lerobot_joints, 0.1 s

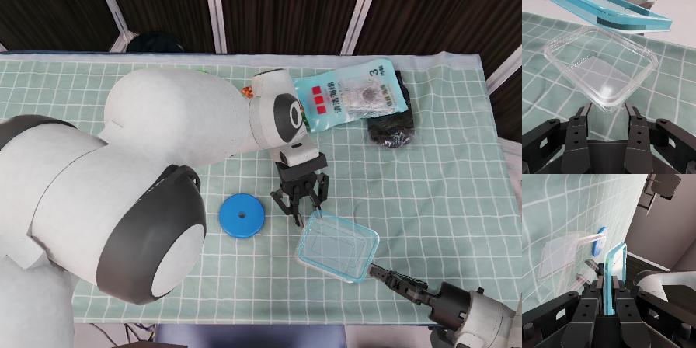R joints -20 13 -26 -163 68 97 27, 274 -236 116, 38 89 -24, -25 35 90, 8. L joints -19 42 -8 -103 -35 107 103, 394 -104 39, -68 -36 -64, -47 88 0, 36. Camera 175 -4 837, 36 2 -93, 10 -99 2
{"right_j1.pos": -19.6, "right_j2.pos": 12.6, "right_j3.pos": -25.8, "right_j4.pos": -163.1, "right_j5.pos": 68.0, "right_j6.pos": 96.7, "right_j7.pos": 26.5, "right_grip.pos": 10, "left_j1.pos": -19.0, "left_j2.pos": 41.7, "left_j3.pos": -8.2, "left_j4.pos": -103.3, "left_j5.pos": -35.2, "left_j6.pos": 107.3, "left_j7.pos": 102.7, "left_grip.pos": 42}

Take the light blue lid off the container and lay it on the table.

{"right_j1.pos": -19.5, "right_j2.pos": 12.2, "right_j3.pos": -25.8, "right_j4.pos": -163.1, "right_j5.pos": 67.9, "right_j6.pos": 96.8, "right_j7.pos": 26.8, "right_grip.pos": 0, "left_j1.pos": -19.2, "left_j2.pos": 42.0, "left_j3.pos": -8.0, "left_j4.pos": -102.7, "left_j5.pos": -34.7, "left_j6.pos": 106.9, "left_j7.pos": 102.5, "left_grip.pos": 42}
